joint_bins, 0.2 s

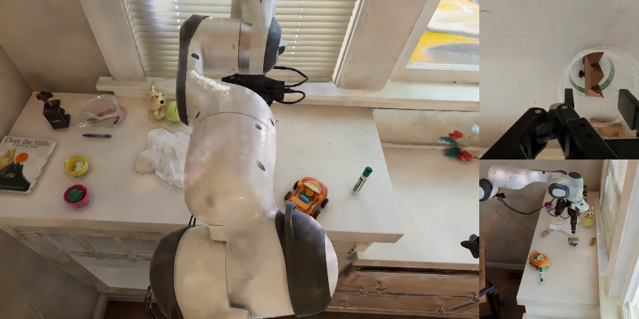R joints 2 38 -28 -63 17 99 -2, 710 -201 143, 3 0 -100, 36 93 0, 48. Camera 147 5 775, 55 -18 -82, -30 -95 0

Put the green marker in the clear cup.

128 106 122 95 122 142 112 139
